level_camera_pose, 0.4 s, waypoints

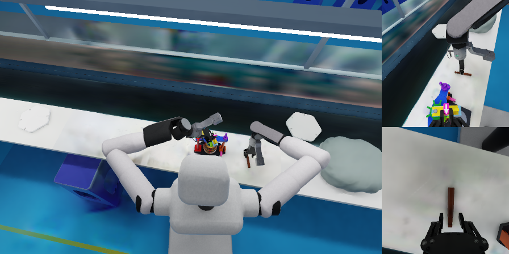R 345 1242 451, 1 98 -18, -100 0 -4, 33. L 98 1004 483, 61 76 23, 29 5 -96, 11. Camera 1297, -2 88 47, 100 2 0
R586810363501598482400500496033 L524751371561576523529505404011

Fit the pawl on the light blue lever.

R586810363501598482400500496034 L524753371560577523529506404000
